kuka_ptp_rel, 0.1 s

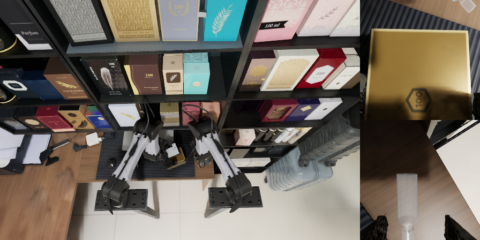R joints 23 184 75 29 16 54, 292 -163 70, 25 -20 -95, -53 -84 4, 53. L joints -21 184 74 42 25 45, 293 36 96, 16 -53 -83, -95 -32 2, 94. Camera -111 -24 1339, 47 1 -88, -2 -100 -2

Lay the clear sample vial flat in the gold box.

R: GRIP(52.0)
L: PTP_REL {A1 -0.02, A2 0.03, A3 -0.05, A4 0.05, A5 -0.01, A6 -0.03}
